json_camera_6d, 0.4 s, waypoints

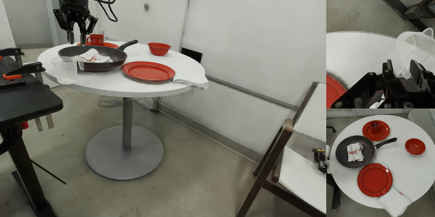R -299 -233 617, -19 85 49, -98 -18 -7, 33. Camera 307, 13 -85 -51
{"arm": {"position": [-0.299, -0.233, 0.617], "rotation": [-0.024, 0.491, -0.871, -0.981, -0.179, -0.074], "gripper": 0.033}}

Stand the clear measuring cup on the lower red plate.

{"arm": {"position": [-0.320, -0.165, 0.649], "rotation": [-0.007, 0.502, -0.865, -0.979, -0.178, -0.095], "gripper": 0.032}}
